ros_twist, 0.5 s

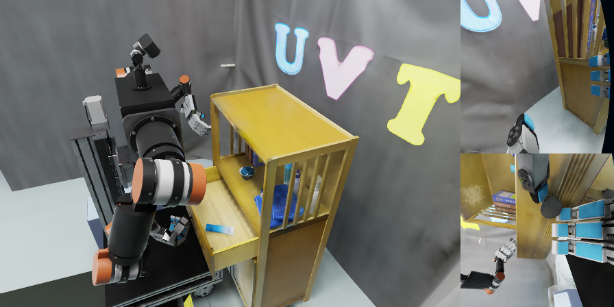R 76 -143 86, 74 62 27, 10 -49 86, 24, tips -99 -68 134, -99 -111 135, -65 -114 123, -40 -131 120. L 380 477 257, 93 0 -38, 0 -100 0, 144, tips -105 36 147, -157 205 127, -127 221 126, -95 234 127. Camera -69 -1056 1076, 31 76 -56, 93 -38 0

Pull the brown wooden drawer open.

right_twist: {linear: {x: -0.034, y: 0.002, z: 0.000}, angular: {x: 0.00, y: 0.00, z: 0.00}}
right_gripper: {position: 0.061}
right_thumb: {thumb_x: -0.001, thumb_y: 0.014, thumb_z: 0.009}
right_index: {index_x: -0.011, index_y: -0.016, index_z: 0.007}
right_middle: {middle_x: -0.021, middle_y: -0.035, middle_z: 0.021}
right_ring: {ring_x: -0.020, ring_y: -0.035, ring_z: 0.021}
left_twist: {linear: {x: 0.000, y: 0.000, z: 0.000}, angular: {x: 0.00, y: 0.00, z: 0.00}}
left_gripper: {position: 0.144}
left_thumb: {thumb_x: 0.000, thumb_y: 0.000, thumb_z: 0.000}
left_index: {index_x: 0.000, index_y: 0.000, index_z: 0.000}
left_middle: {middle_x: 0.000, middle_y: 0.000, middle_z: 0.000}
left_ring: {ring_x: 0.000, ring_y: 0.000, ring_z: 0.000}
